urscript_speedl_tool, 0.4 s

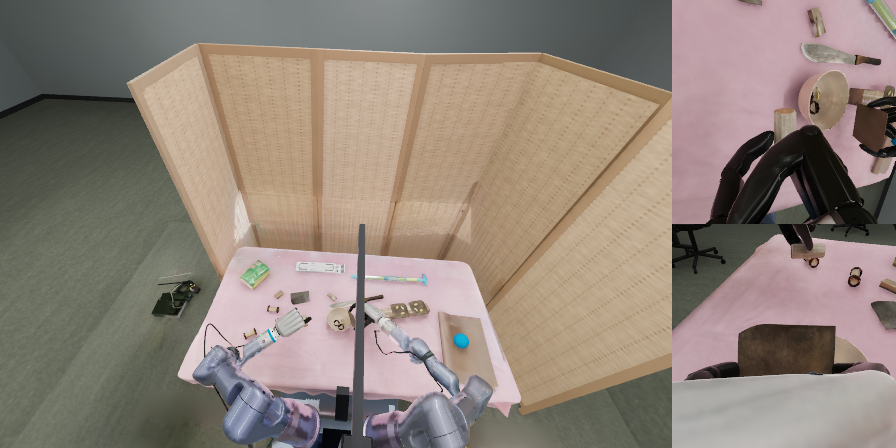R 99 1125 500, -88 42 -20, -22 0 98, 73, tips -13 82 129, -22 142 139, -28 80 91, -40 81 72, -56 80 65. L -115 1106 490, 56 81 18, 78 -58 22, 20, tips 28 95 108, 52 117 129, 42 81 77, 52 80 59, 66 80 48. Camera 1233, 1 72 70, 100 -2 0

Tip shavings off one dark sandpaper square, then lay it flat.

speedl(in_tool([-0.146, -0.155, -0.185, -0.10, -1.20, 0.06]), a=5) # right
rq_move(115) # right
set_thumb([0.000, 0.000, 0.000]) # right
set_index([0.000, 0.000, 0.000]) # right
set_middle([0.000, 0.000, 0.000]) # right
set_ring([0.000, 0.000, 0.000]) # right
set_little([0.000, 0.000, 0.000]) # right
speedl(in_tool([0.000, 0.000, 0.000, 0.00, 0.00, 0.00]), a=5) # left
rq_move(255) # left
set_thumb([0.000, 0.000, 0.000]) # left
set_index([0.000, 0.000, 0.000]) # left
set_middle([0.000, 0.000, 0.000]) # left
set_ring([0.000, 0.000, 0.000]) # left
set_little([0.000, 0.000, 0.000]) # left
